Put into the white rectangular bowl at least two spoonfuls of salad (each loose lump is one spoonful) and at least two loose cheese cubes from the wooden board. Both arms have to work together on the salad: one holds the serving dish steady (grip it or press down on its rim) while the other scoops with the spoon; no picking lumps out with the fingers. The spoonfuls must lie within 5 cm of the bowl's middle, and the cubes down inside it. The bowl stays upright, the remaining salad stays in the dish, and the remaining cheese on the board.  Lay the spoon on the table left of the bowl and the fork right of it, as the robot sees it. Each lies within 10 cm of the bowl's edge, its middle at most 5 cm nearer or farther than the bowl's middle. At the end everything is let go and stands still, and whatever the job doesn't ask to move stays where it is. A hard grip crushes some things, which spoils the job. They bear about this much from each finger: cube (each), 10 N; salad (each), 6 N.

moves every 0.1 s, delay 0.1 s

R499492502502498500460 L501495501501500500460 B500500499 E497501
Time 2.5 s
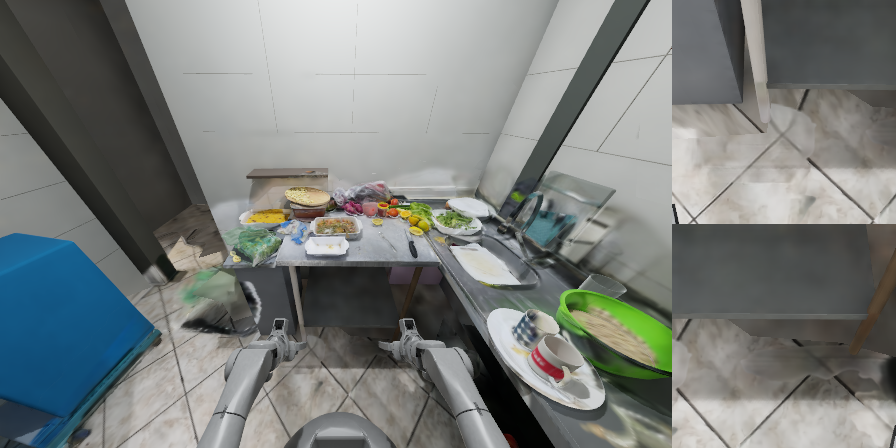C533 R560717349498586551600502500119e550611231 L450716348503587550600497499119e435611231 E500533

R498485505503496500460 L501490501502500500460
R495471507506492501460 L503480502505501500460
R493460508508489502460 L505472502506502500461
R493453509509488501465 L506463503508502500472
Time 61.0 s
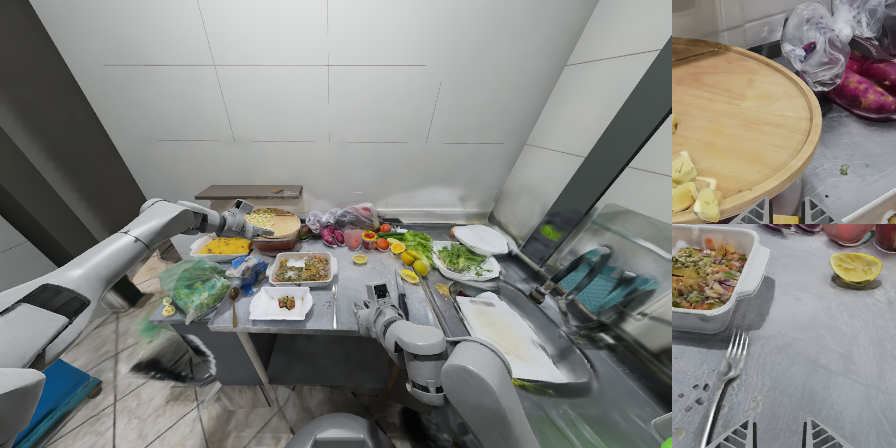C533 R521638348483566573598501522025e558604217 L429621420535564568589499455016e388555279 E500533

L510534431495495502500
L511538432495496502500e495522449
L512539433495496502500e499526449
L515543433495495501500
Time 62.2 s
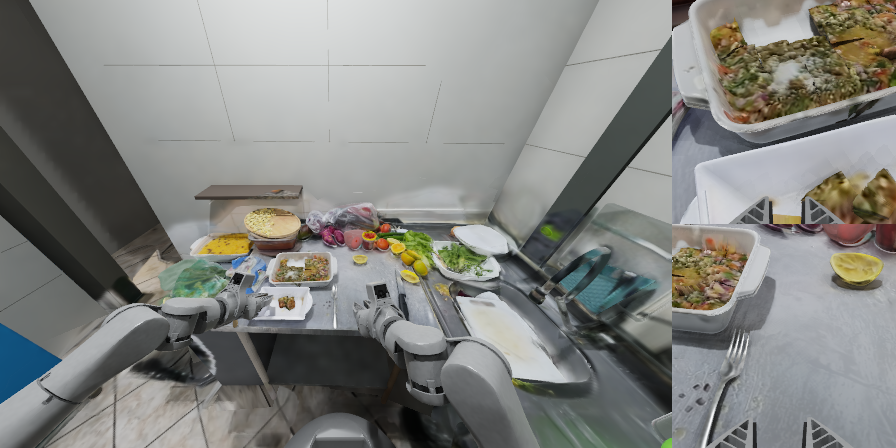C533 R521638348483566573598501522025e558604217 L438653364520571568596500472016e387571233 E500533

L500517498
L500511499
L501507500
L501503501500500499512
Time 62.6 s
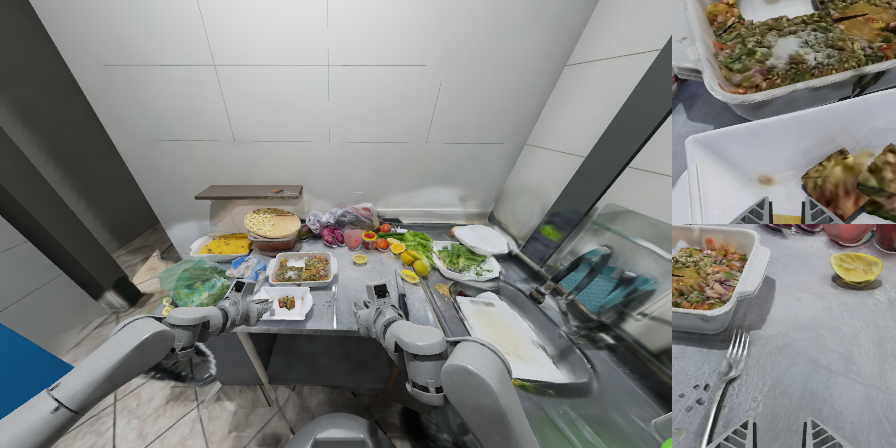C533 R521638348483566573598501522025e558604217 L437659363520571568596500472016e388572232 E500533

L501500501500500499512
L501499502501500500507e503504498
L501499502e503504498
L501499501
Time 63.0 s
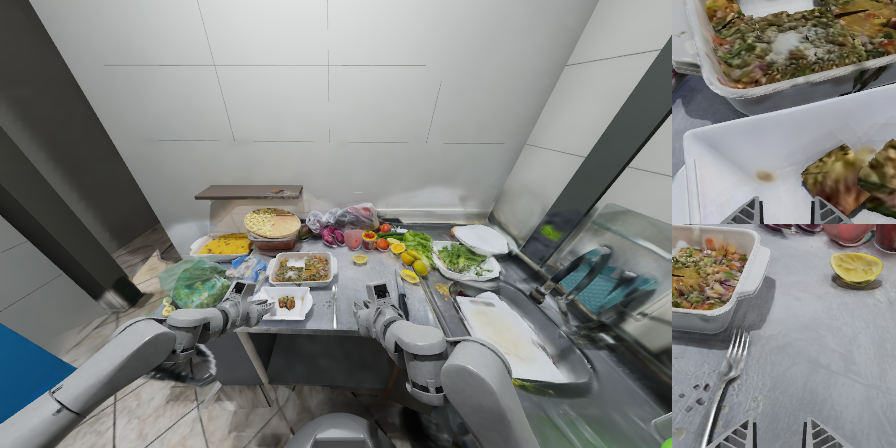C533 R521638348483566573598501522025e558604217 L438660363520571568596499472026e388573232 E500533

hold
hold
hold
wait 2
L500494501
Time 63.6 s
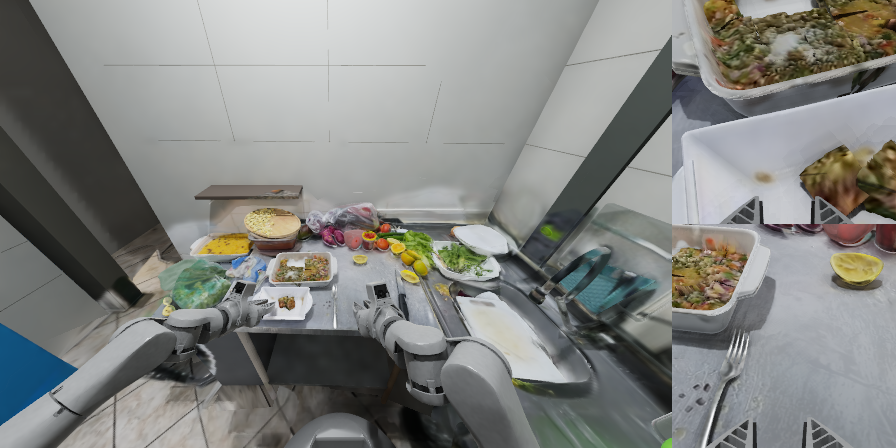C533 R521638348483566573598501522025e558604217 L438660363520571568596499472026e388573232 E500533

L500490501
L501481501
L500473502
L499469508501497500500
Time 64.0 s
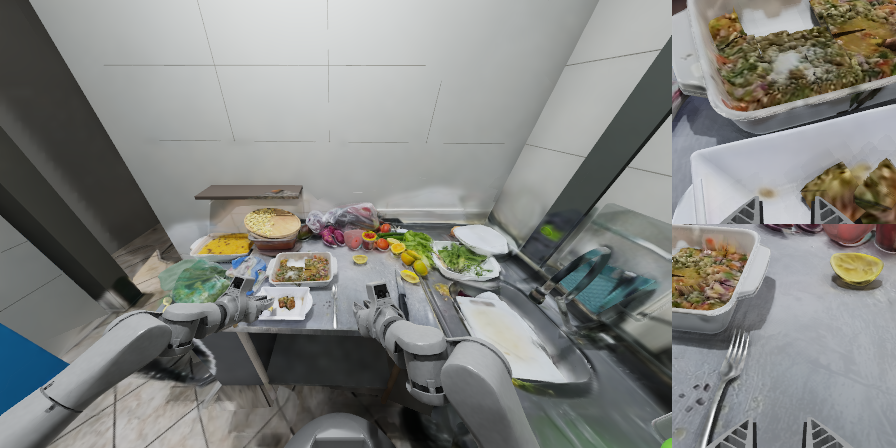C533 R521638348483566573598501522025e558604217 L438654364520570568596499472026e388573232 E500533

L499470512501494500500
L498472521503488501500
L496473530505484501500
L499474535506481500500
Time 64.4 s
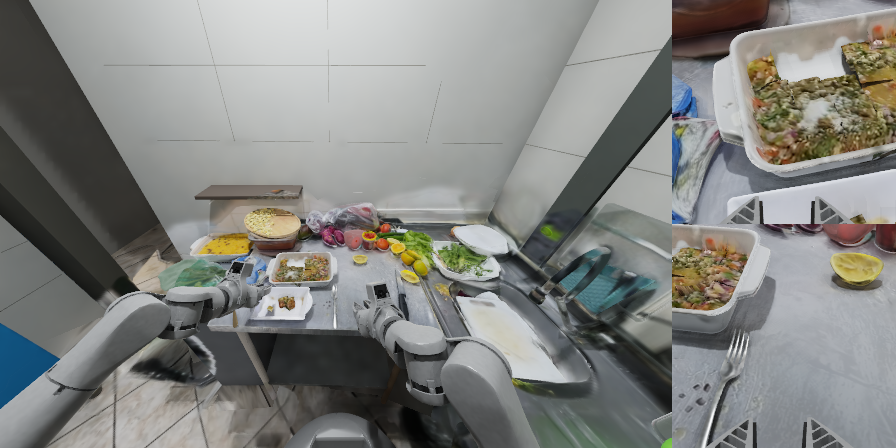C533 R521638348483566573598501522025e558604217 L435642370509569572599502485026e393579235 E500533

L497474539507479501500
L498474541507478500500
L496474541507478500500
L496475542507478500500
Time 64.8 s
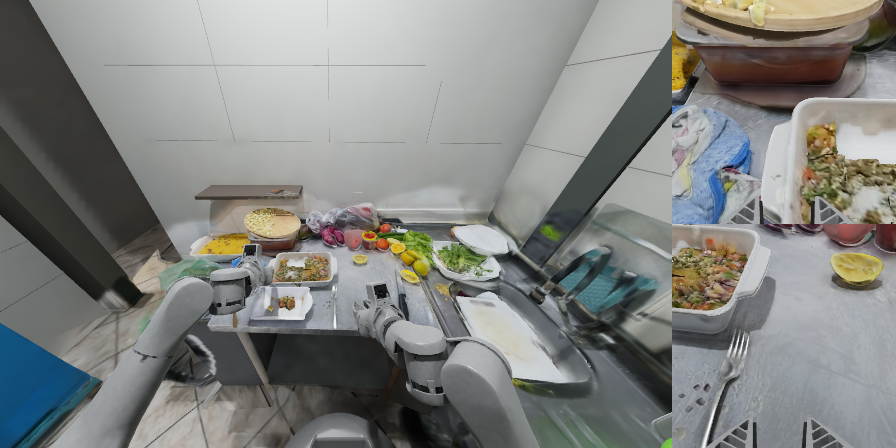C533 R521638348483566573598501522025e558604217 L432633384484562577599505516026e410595249 E500533

L496476542507477500500e580527543
L501481542507479499500e581516543
L509488542506481498500
L506492544506482498500
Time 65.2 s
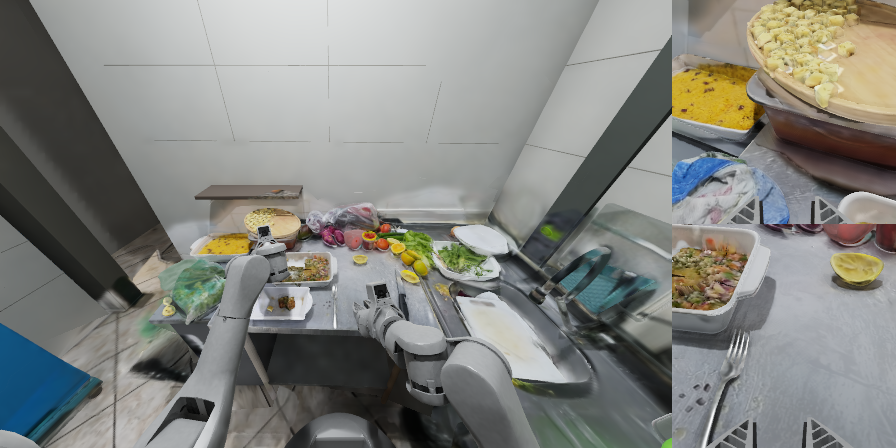C533 R521638348483566573598501522025e558604217 L427625401457553573588505548026e436603266 E500533

L502494545505483499500
L502497544505485500500
L503499543505486500500
L501500537504488500500
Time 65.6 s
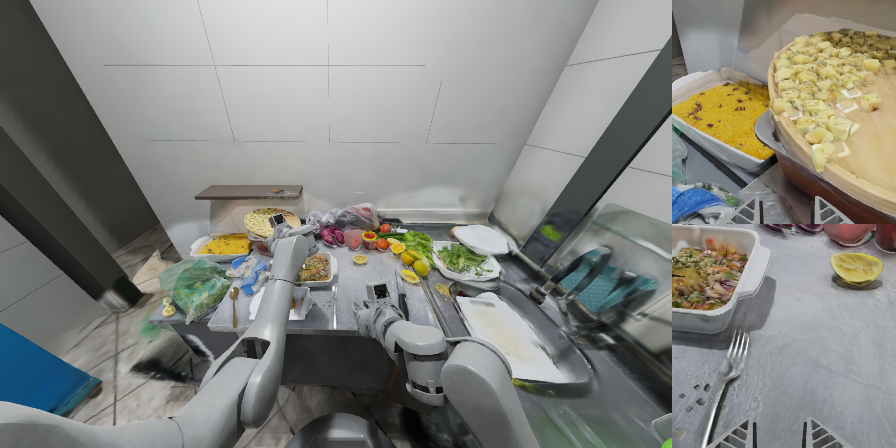C533 R521638348483566573598501522025e558604217 L426624418440548564573502568026e453596284 E500533

L504498532503490500500
L503496523503493500500
L506495518503496499500
L501497508
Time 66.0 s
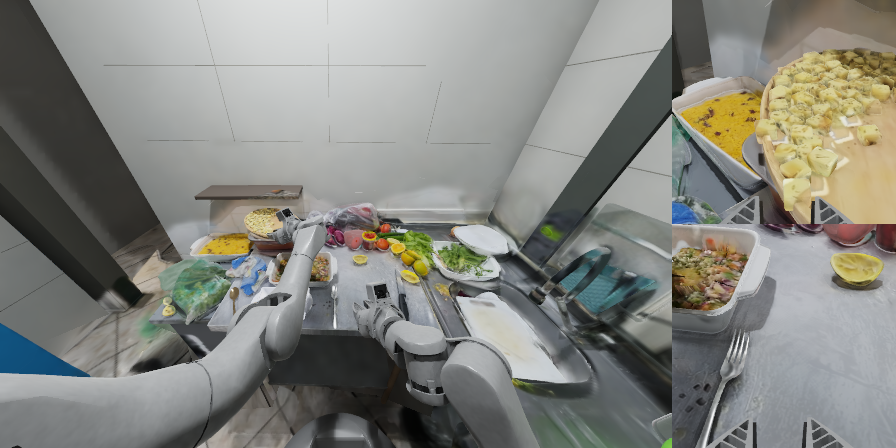C533 R521638348483566573598501522025e558604217 L425625429431546557563499577026e460584299 E500533

L502497503
hold
hold
hold
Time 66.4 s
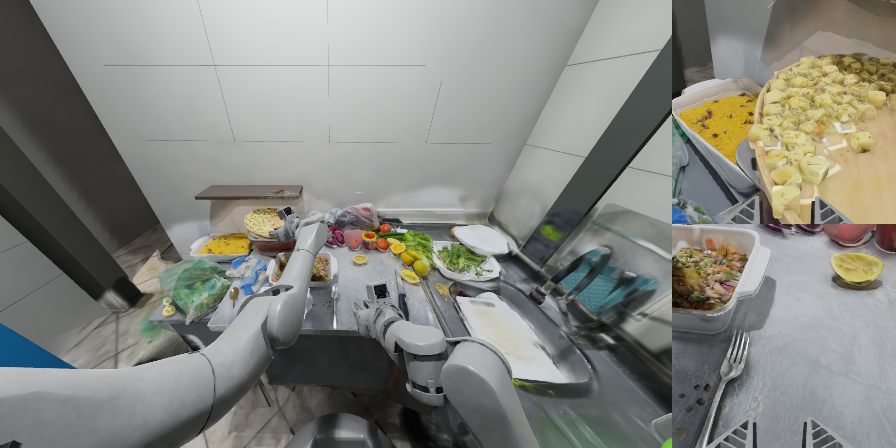C533 R521638348483566573598501522025e558604217 L426624430431545557563498578026e460582301 E500533

L496502501
L494504504
L490506509
L487508512
L488508511
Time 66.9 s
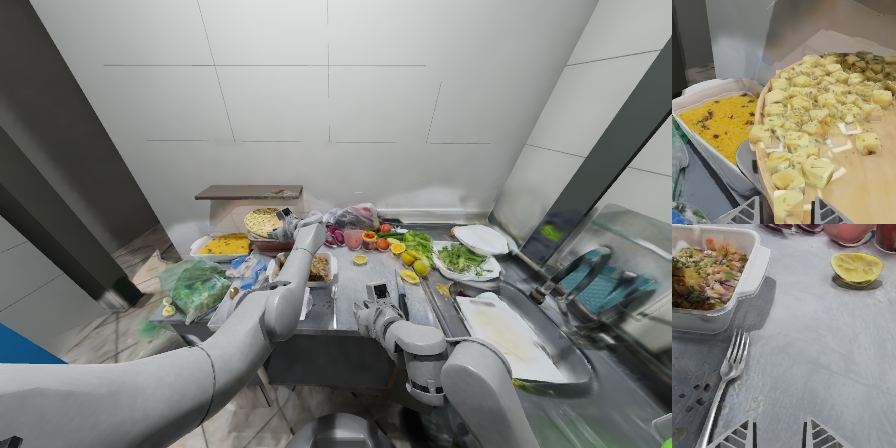C533 R521638348483566573598501522025e558604217 L423626432431545556563499578026e458580303 E500533

L490506509
L493505507
L494504505
L497503503
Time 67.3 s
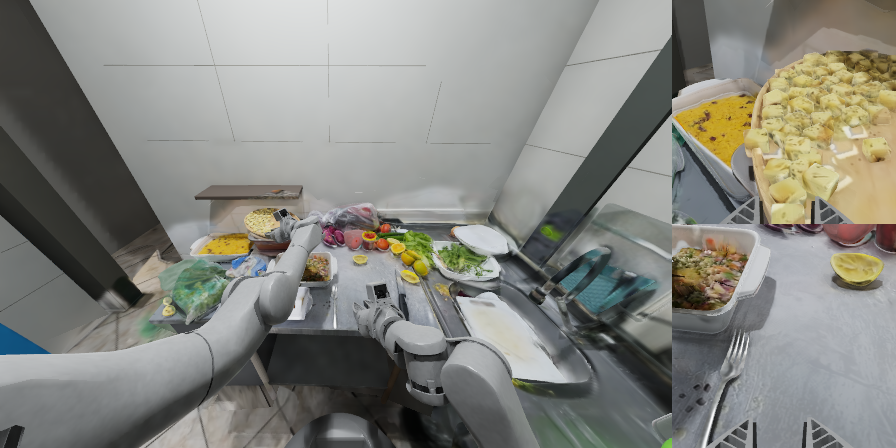C533 R521638348483566573598501522025e558604217 L419629435431545556563499578026e455576307 E500533

L498502502
L499501501
hold
L500501500499500500489
